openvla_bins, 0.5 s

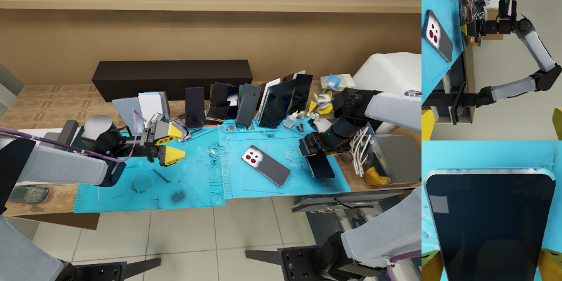R 369 42 605, -4 53 85, 100 -4 7, 72. L -86 12 472, 100 -3 7, 4 -55 -84, 92. Camera 565, 4 -53 -85

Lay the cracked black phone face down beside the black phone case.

128 131 133 128 128 128 179 128 128 128 128 128 128 255
